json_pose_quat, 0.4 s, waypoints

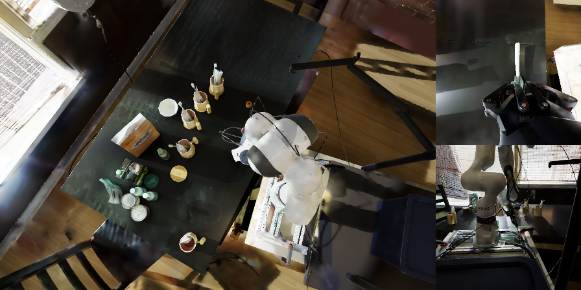R 237 -227 32, -6 -42 -90, -99 12 1, 11. Camera 321 139 1337, 8 -23 -97, -95 -32 0
{"arm": {"position": [0.237, -0.227, 0.032], "rotation": [0.168, 0.648, -0.730, 0.140], "gripper": 0.011}}

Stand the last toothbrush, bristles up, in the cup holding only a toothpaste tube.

{"arm": {"position": [0.312, -0.084, 0.113], "rotation": [0.125, 0.496, -0.817, 0.268], "gripper": 0.000}}
